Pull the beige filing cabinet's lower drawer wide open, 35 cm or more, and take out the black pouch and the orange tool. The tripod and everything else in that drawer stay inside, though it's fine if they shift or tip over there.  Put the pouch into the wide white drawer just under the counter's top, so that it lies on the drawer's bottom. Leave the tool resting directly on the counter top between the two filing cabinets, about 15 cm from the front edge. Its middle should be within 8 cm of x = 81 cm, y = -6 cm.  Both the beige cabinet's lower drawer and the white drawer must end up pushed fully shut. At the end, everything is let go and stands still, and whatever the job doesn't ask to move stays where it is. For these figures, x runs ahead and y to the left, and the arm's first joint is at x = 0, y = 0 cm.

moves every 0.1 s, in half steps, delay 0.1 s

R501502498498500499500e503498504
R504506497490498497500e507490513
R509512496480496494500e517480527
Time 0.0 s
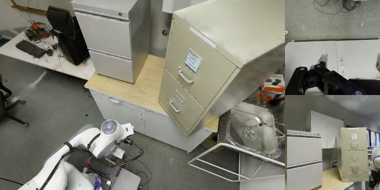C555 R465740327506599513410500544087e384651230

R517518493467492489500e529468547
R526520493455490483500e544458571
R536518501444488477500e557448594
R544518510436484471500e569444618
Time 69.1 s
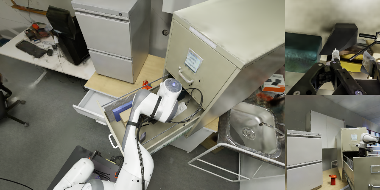C555 R519693360495597523418509444038e461665249

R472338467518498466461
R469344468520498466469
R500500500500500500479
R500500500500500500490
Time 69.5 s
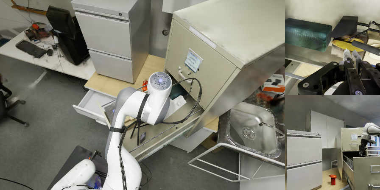C555 R515670356508594533420525446000e456661244

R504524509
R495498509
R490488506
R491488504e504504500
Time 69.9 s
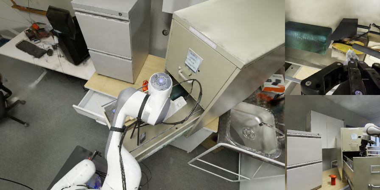C555 R517675356506595531419522446000e455660244

R497508510501496503540
R501530516497496505540e509502514
R509558521493494510540e517506523
R515580526491494513540
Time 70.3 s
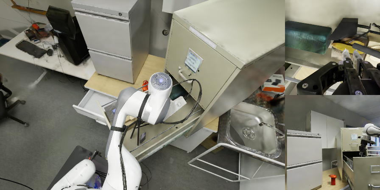C555 R517678357505596529419521446023e456661245

R517582527491494513540
R518582530491494513540
R518578530491494513536
R521576529492494511527
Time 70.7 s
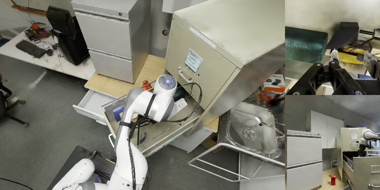C555 R520692360499597522419512443062e460663250

R523570530493496512517
R522562527494496511507
R521550525497496510500
R518538521498496508500
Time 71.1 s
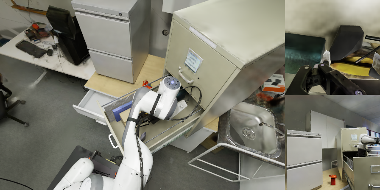C555 R522704364493598517419504442079e464665254

R518528517499496506500
R518522514497496505500
R517516511
R515514510
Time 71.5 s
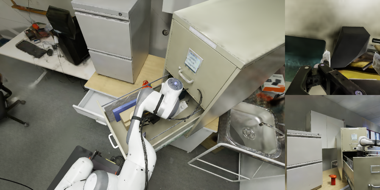C555 R523709366490598516419501441079e466667257

R514512507496496503500
R514512507
R515512506
R512510504
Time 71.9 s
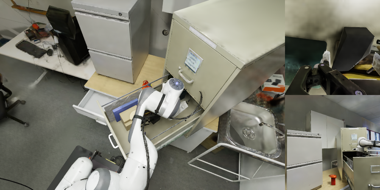C555 R524712367489598515419500441079e467668259

R511504501
R511500501
R511498501
R511496501
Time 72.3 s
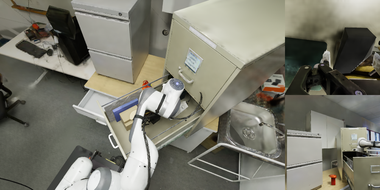C555 R524713367488598515420499441079e467669259

R511496501
R506498501
hold
hold
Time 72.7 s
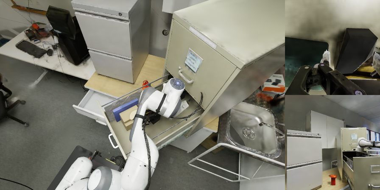C555 R525712367489598515420500440079e468669260

hold
hold
hold
hold
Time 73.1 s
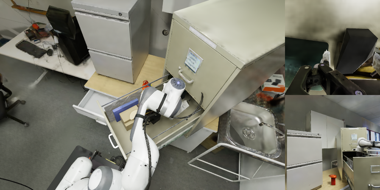C555 R526712367488598514420499440079e468669261

hold
R498512499
R496520498
R495528497
R494526499
R493526501
R495526502
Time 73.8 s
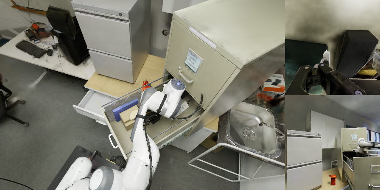C555 R525715367487598513421498439079e469670260

R495526502
R495528502
R495526502
R496522500
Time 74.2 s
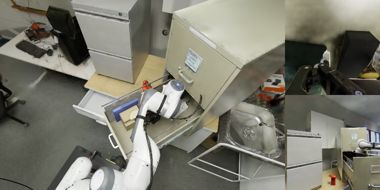C555 R525718367487598513421498439079e469671260

R496516500
R497512501
R497508501
R497508501
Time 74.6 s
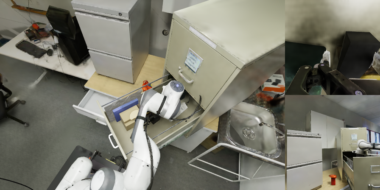C555 R525719367487598513421498438079e469671259

R496506498
R496504498
R496498500
R496494500
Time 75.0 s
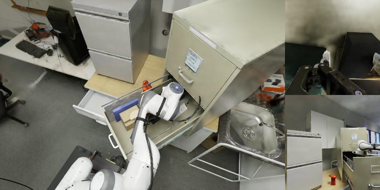C555 R525721367488598514420499439079e469671258

R496492500
R498494499
R501498498
R502500496
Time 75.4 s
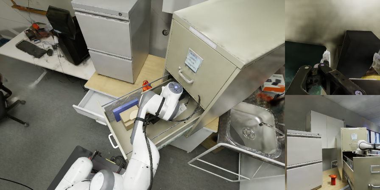C555 R524720367488598515420500440079e469671257

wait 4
R503504495497500501500
R503510490
R505514487496502503500
R503516486
R501516485495502502500
R497516485
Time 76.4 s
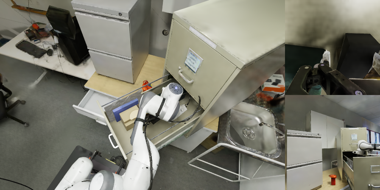C555 R525721365488598514420499440079e469671256

R493516483
R491512484
R488508485
R484502487
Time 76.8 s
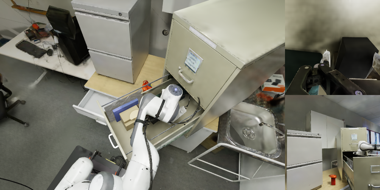C555 R524723363488599512420497441079e468671255

R482498491
R482496491
R481496492
R481498492
